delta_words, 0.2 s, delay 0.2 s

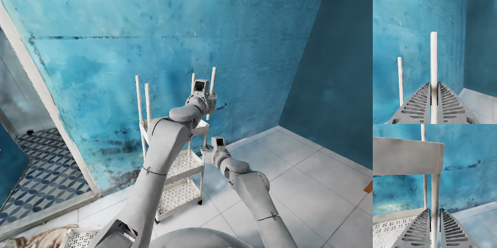R 93 542 644, -23 39 89, 97 5 23, 22. L 110 245 662, 38 10 92, 92 4 -38, 14. Base. Camera 989, -1 52 86, 100 2 0

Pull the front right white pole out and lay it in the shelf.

R tipaway 0 open 38 L left 37 up 6 near 70 tipaway 0 close 14 B500500500
